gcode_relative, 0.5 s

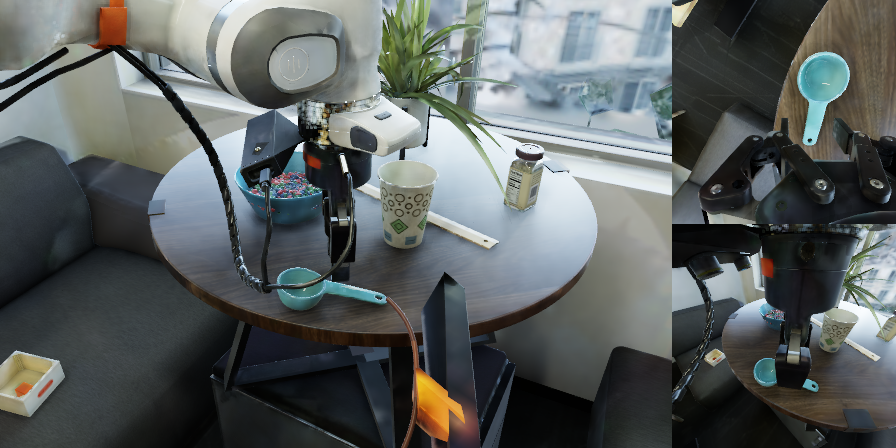R 504 -132 78, -1 -1 -100, 71 70 -2, 53. Camera 59 -498 488, 65 54 -53, 64 -77 0

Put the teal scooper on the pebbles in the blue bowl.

G91 G1 X0.2 Y0.2 Z0.5 A0.0 B-0.1 C0.1 S53.1
